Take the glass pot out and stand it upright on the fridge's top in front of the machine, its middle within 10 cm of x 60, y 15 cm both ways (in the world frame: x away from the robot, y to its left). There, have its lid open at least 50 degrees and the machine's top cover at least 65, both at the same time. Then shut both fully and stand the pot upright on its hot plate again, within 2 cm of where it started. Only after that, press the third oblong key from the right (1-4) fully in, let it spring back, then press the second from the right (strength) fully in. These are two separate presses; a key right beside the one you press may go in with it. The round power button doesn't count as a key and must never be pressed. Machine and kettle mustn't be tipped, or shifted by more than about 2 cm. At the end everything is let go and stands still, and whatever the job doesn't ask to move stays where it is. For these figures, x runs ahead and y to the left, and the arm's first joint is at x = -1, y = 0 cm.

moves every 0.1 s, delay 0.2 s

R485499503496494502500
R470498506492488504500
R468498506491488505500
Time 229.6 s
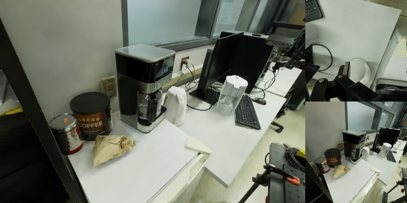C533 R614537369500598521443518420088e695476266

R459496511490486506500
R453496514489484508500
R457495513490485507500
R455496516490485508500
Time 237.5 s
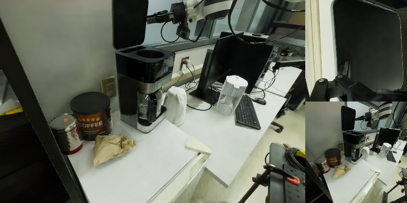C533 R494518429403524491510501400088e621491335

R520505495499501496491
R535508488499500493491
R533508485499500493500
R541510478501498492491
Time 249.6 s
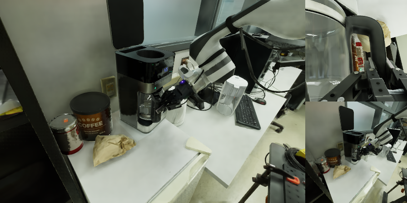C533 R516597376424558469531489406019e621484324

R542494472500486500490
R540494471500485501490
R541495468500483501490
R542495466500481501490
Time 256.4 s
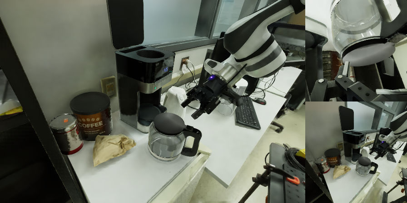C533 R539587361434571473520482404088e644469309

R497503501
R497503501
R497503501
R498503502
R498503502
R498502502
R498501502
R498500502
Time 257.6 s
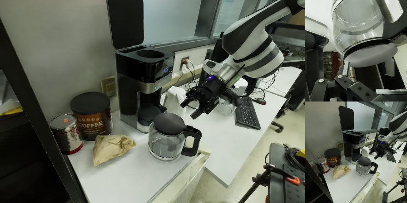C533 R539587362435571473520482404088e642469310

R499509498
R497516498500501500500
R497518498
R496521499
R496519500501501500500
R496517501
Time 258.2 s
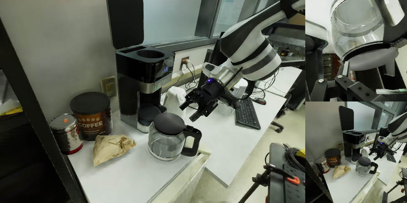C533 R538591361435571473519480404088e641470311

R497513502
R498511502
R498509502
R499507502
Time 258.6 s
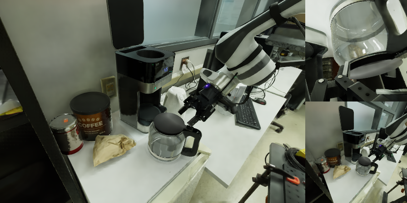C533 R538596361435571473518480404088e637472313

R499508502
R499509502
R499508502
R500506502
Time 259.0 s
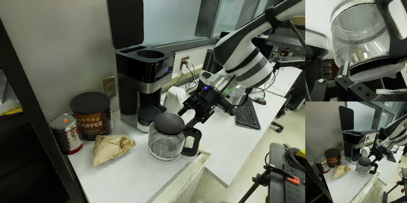C533 R537598361434570473518480404088e636472313

R500506501
R501506501
R501506501
R501506501
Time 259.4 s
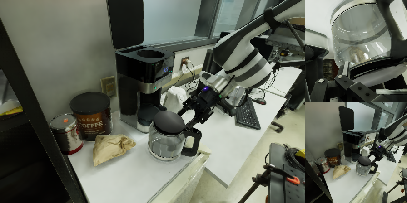C533 R537598361434570473518480404088e636473314

R501506501
R501505501
R502504501
R502504501
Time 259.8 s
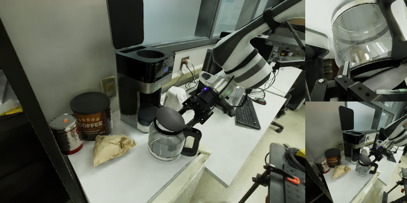C533 R537598361434570474518481404088e635473314

R502503501
R502503501
R501503501
R501502500
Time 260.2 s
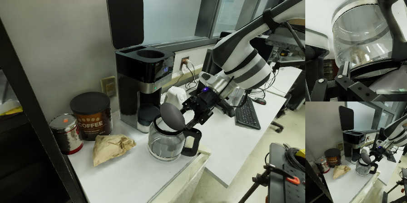C533 R537599361434570474518481403088e635473314

hold
hold
hold
hold
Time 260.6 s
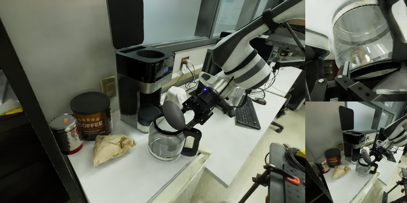C533 R537599361434571474518481403088e635473314

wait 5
R500499499505495502500
R498497498510490504500
R497495497514486505500
R497495496516484506500
R499495494517483506500
R500495493518482506500
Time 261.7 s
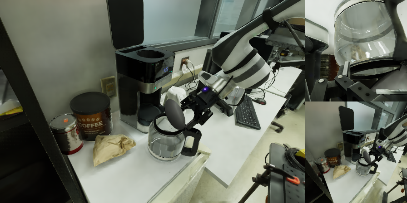C533 R535598361433570474530493405088e635473314

R502496493514485504500
R504498494511489503500
R506495495507493501500
R507491495504496500500
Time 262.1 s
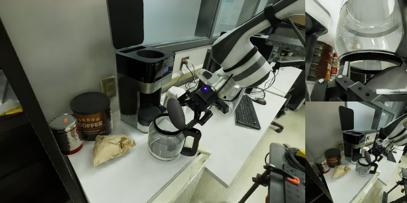C533 R533596360433570474544509410088e636472313

R511488495503497499500
R515484494
R519481492
R523478491
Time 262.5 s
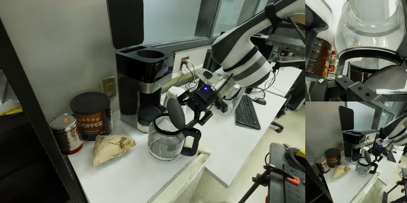C533 R533595360433570475545512412088e636472313

R525476489
R527473487
R523475488
R519477489
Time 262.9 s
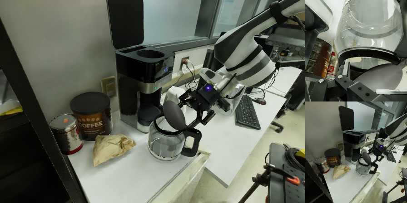C533 R536594360434571476546513412088e638471312

R515480490
R512482491
R511484492
R509484492
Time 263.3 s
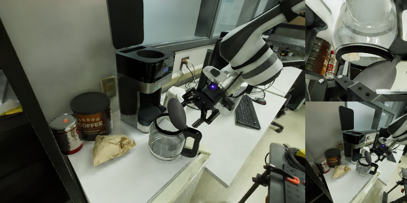C533 R538592359434571476546514413088e641470310

R506484494
R503487496
R500491498
R498497500
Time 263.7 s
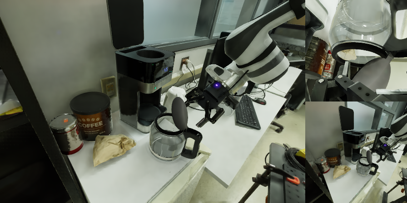C533 R541589357434571475547513413088e644469308

R498501502
R498504503
R498504503
R498504503
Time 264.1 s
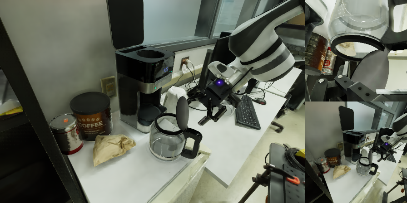C533 R542587356434570475547513413088e646468307

R498504503
R498504503
R498504503
R498504503
R497503502
R497501502
R497500502
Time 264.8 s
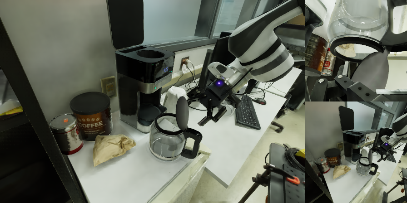C533 R542588356434571474547512413088e646468307

R498499502
hold
hold
hold
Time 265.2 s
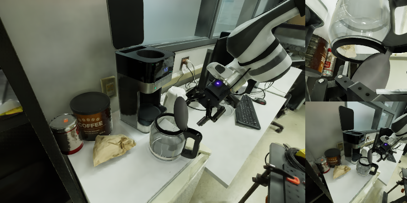C533 R541588357434571474547512413088e645468308

hold
R495507501499508500500
R489514502499515500500
R485518504495519499500
R484522501491519497500
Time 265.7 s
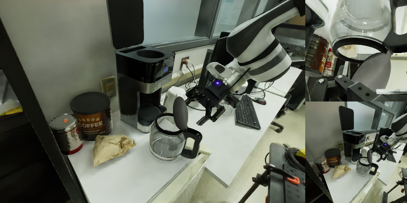C533 R540589359433570477543512410088e644469308

R489519501487519496500
R493515502485519496500
R497510503484520496500
R500507503484521496500
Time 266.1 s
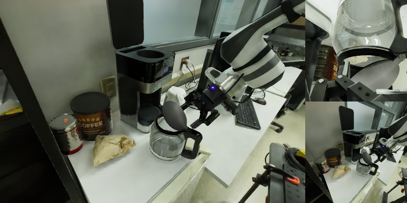C533 R538594359432571481529503404088e641470309

R502497504486518497500
R503488504489516498500
R505473506493511500500
R507459508497506501500
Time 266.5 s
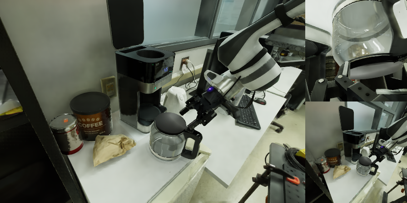C533 R538596360432571481513486402088e639470310

R510445520501503505500
R511435530502501509500
R513431540503499512500
R514433546503498513500
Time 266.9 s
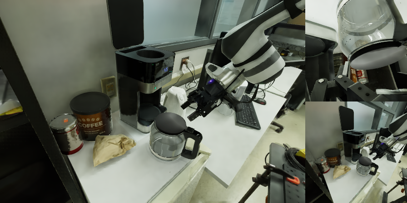C533 R539588365431571483507483402088e643469309

R513435548504498513500
R510438548504497513500
R508440547505496513500
R507440547506495513500
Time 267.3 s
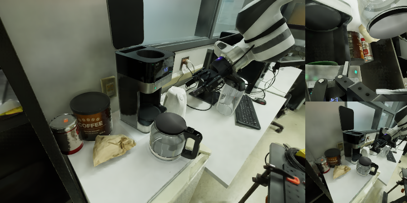C533 R543567382422561485509487401088e651467308

R505442548507495513500
R502444549507496513500
R492450550506497512500
R483456550505497512500
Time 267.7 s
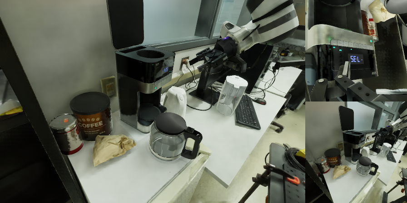C533 R546548396415551485513493401088e652468311

R471466546504498511500
R463473543503500511500
R460479538502501511500
R457482535502501511500
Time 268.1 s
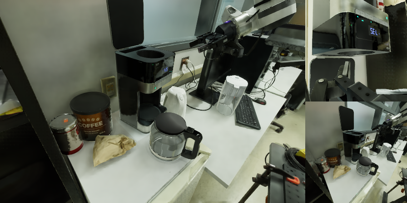C533 R544537408412545485515497401088e650469315

R455482533501502511500
R453481532501502511500
R462484524501502509500
R462484525500502510500
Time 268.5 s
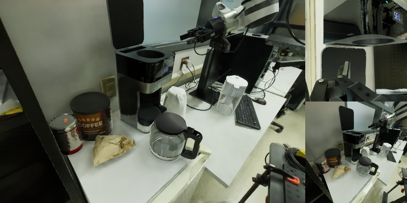C533 R534533417409539487513498401088e643473322

R461482527500503510500
R457480530499504511500
R464483525499503509500
R462484526499504509500
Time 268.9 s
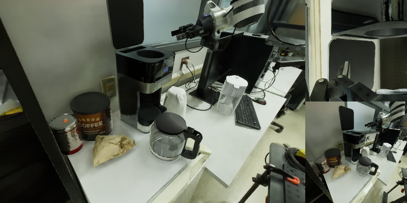C533 R523529425406533489512500401088e636478328

R459483528498504509500
R455481531498505510500
R462484526498504509500
R459486527498503509500
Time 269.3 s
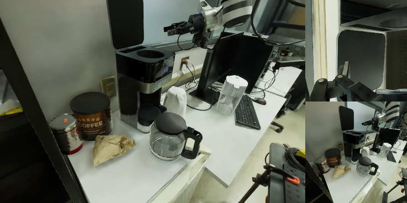C533 R514527431404527490510501401088e631484333

R457487528498503509500
R454485530498503509500
R460486526498503508500
R462488523499503508500
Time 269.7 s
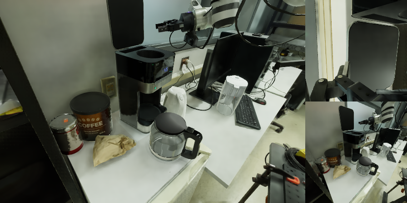C533 R506525436403523491509500400088e626490338

R467488521499502508500
R470487519499502508500
R473487517498502508500
R476487515498502507500
